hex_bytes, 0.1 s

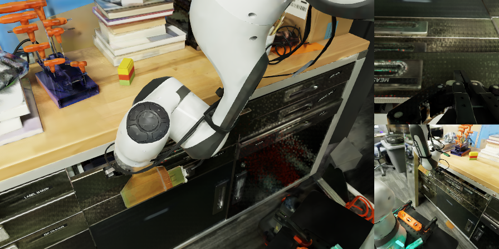R -157 588 513, -28 85 44, -86 -1 -52, 0. Camera 842, 0 64 77, 100 0 0

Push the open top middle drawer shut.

7BF8008287FD7F7806FF5
